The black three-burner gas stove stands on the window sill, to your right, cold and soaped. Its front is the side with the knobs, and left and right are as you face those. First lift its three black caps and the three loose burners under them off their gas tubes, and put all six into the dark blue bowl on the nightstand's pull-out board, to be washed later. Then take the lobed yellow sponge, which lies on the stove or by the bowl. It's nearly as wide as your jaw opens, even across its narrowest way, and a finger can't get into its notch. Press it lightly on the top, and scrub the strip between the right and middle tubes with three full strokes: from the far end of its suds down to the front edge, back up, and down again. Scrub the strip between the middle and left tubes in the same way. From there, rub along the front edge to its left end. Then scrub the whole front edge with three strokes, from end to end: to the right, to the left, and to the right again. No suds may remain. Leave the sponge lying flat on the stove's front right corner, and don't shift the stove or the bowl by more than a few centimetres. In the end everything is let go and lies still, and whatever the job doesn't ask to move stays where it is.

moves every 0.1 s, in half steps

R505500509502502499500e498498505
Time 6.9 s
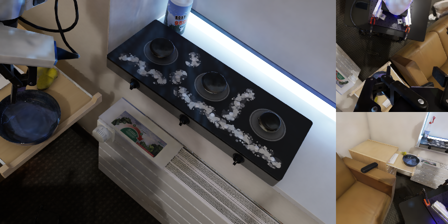C554 R443620328477594473407471476090e452538229

R518502531503506496500e494496522
R538504568507514492500e489490545
R565508613511524487500e482486579
R596512655514534481500e481484614
R626520689516540475500e482488648
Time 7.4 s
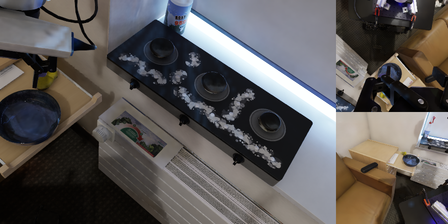C554 R451621342479596483404476485089e451537237

R654532714517544472500e490496675
R618526663511532478500e495502643
R637538671511534478500e509514655
R666550687516538475500e524530667
R635536647513530479500e522526630
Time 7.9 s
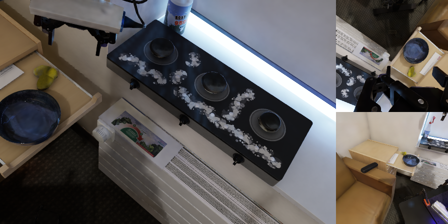C554 R476628373489599498401489506089e451538261

R666554659513534479500e539544648
R695572669517538477500e558562658
R657554634514530481500e550554623
R684576638515534482500e569574631
R706592635520538482500e585594631
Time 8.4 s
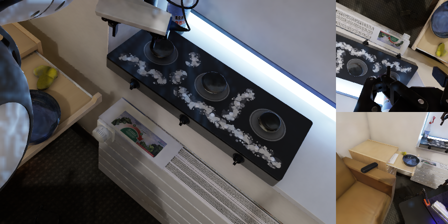C554 R507641397501600510403498525089e459546283

R662568609517530486500e570578601
R683588602517530486500e583596600
R695600595520532487500e595610592
R716610588523536485500e605628586
R721620572524536486500e611638576
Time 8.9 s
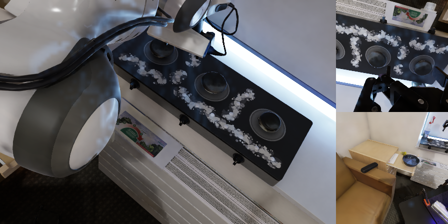C554 R542659411512597521411502545089e474562298

R706618553524534489500e606636558
R674600541522530490500e591624543
R633574533518524492500e571602529
R588542531515516494500e546574518
R549514530509510495500e526546510
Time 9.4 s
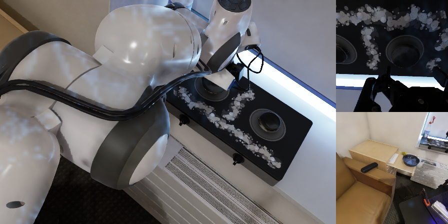C554 R569678413520594528419500558089e488579305

R524496526505506497500
R513488523
R509488516
R509492509
R510496506
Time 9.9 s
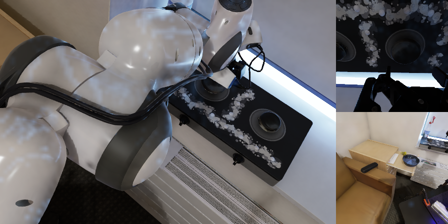C554 R570677416522593530420500559089e489582306

R507498505
R505500502
hold
hold
hold
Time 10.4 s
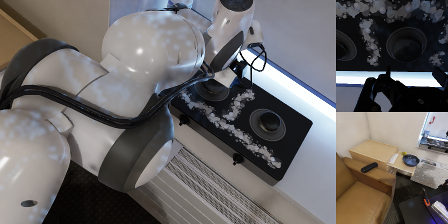C554 R571677416522593530420500560089e490583306

hold
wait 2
R500516500
R504532503
R505550502
R507556505
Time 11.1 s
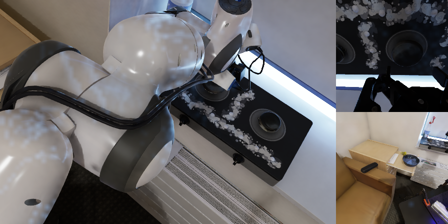C554 R571681416521594528420500560089e490585306

R510546506
R509538509
R509528509504498495500
R509522509504498495500
R507518508504498495500
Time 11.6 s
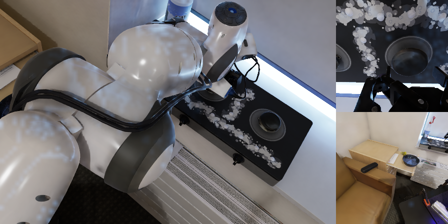C554 R571688416521594528420500560089e491589308

R507516508505498497500
R507516508505500497500
R506518506
R506516506
R506510506
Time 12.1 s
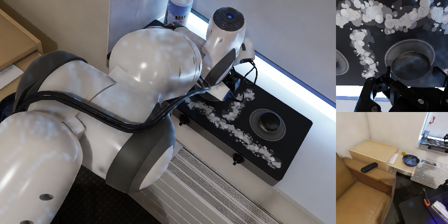C554 R571692416521594528420500560089e492590308

R507506508
R507500508
R507498508
R506498506
R506500506
R505500504
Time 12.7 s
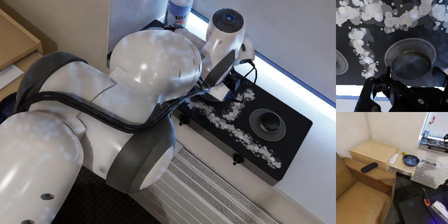C554 R572692416522593529420500560089e492591308

hold
hold
hold
hold
hold
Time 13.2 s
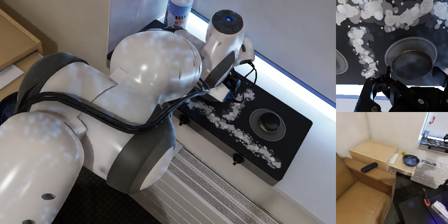C554 R572692417522593530420500560089e492591308

R497500499500498500460
R497500499500498500460
R497500499500498500460
R497500499500498500460
R497500499500498500460
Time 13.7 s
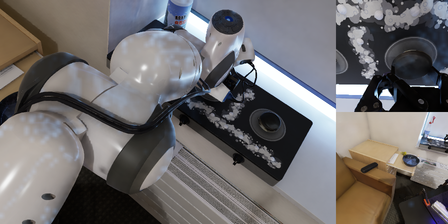C554 R572692417522593530420500560073e492591308

R497500499500498500460
R497500499500498500460
hold
hold
hold
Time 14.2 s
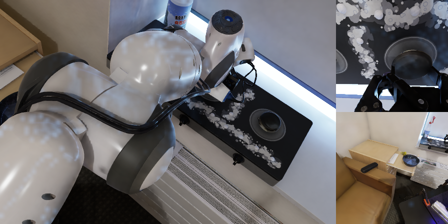C554 R572692417523593530420500560073e492591308

hold
R498472497
R498444497
R466420489
R432404481
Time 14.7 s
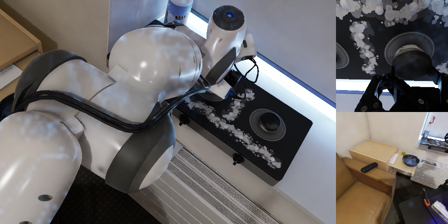C554 R572687418523592532419500559073e491588308

R403424469
R387448462
R383472455497506502490
R414486456497508502490
R419490453496508500490
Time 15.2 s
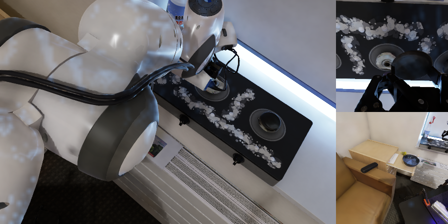C554 R553681416520593532418499557073e483574304

R422490454497508499490
R416488455496508497490
R433486462498508497490
R428486462496502497490
R427488463496496497490
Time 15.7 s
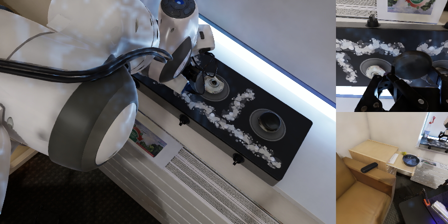C554 R539682412519593531417498556073e476567302

R419492461496490497490
R436490467496492497490
R430492468496490497490
R426492470496488497490
R416496469496484497490
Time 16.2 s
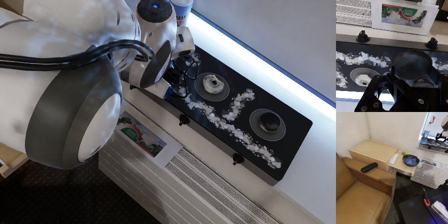C554 R526684408517594531414499551073e472562300

R433494473496486497490
R432494472496484497490
R429494471495484496490
R420496471495482496490
R436494476496484497490
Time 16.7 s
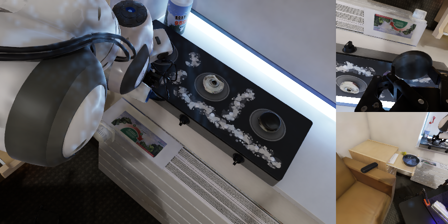C554 R510687404513594530409500541073e468558298

R432494476496484497490
R431494474496482497490
R423498472496480497490
R437494478498486497490
R435494479498484497490
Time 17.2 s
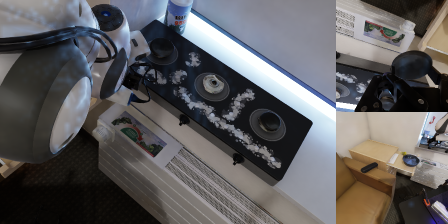C554 R495689400509595529405499530073e465556296

R433494478498484497490
R423498477496482497490
R438494479498486497490
R436494480498484497490
R434496480498482497490
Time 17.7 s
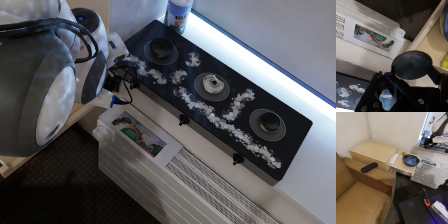C554 R481692397505596528402500520073e461554295

R423498477496480497490
R440494483498484497490
R437494482498484497490
R433496482498484497490
R423498481498482497490
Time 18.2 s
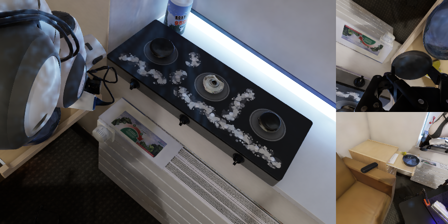C554 R467695393502596527400500509073e458553295

R439496486498486497490
R437496485498484497490
R434496484497482499490
R426500482497478499490
R447496486499482498490
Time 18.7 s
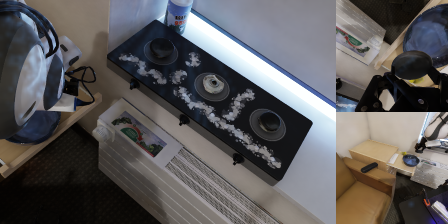C554 R452697389498597524400499497073e455553296

R448502488500488496490
R446508489500492496490
R441514489501494497490
R450512493
R462516498
